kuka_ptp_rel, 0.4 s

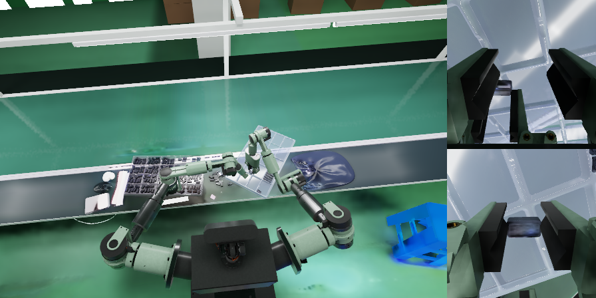R joints 154 -93 -91 -67 8 129 77, 512 -194 75, 0 -7 -100, -82 -57 4, 25. L joints 6 102 -15 -61 -67 73 146, 492 -125 89, 19 -28 -94, 80 60 -1, 37. Camera -186 23 1361, 56 -3 -83, -10 -100 -3

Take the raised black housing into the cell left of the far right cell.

R: GRIP(20.2)
L: PTP_REL {A1 -1.08, A2 1.03, A3 1.83, A4 -0.19, A5 -1.22, A6 -1.36, A7 -0.01}
L: GRIP(39.2)
